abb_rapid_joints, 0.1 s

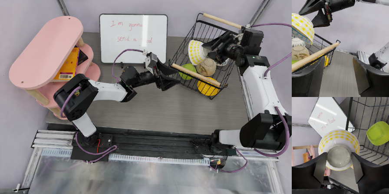R joints -4 75 70 -23 -27 48, 384 -227 301, 80 41 -44, -12 -60 -79, 55. L joints -45 94 42 71 32 -24, 241 -80 279, 18 -94 28, -97 -12 23, 57. Camera -187 28 887, 46 2 -89, 6 -100 0
T_ROB_R: MoveAbsJ [-4.0,75.0,69.7,-23.4,-27.2,47.5], vmax, fine, tool0;
T_ROB_R: g_MoveTo 54.7;
T_ROB_L: MoveAbsJ [-45.2,93.9,41.8,71.1,32.3,-23.7], vmax, fine, tool0;
T_ROB_L: g_MoveTo 56.7;

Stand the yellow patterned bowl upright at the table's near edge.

T_ROB_R: MoveAbsJ [-4.6,65.5,63.3,-12.0,-30.4,57.8], vmax, fine, tool0;
T_ROB_R: g_MoveTo 13.8;
T_ROB_L: MoveAbsJ [-45.3,94.1,43.8,76.0,33.8,-22.6], vmax, fine, tool0;
T_ROB_L: g_MoveTo 56.6;
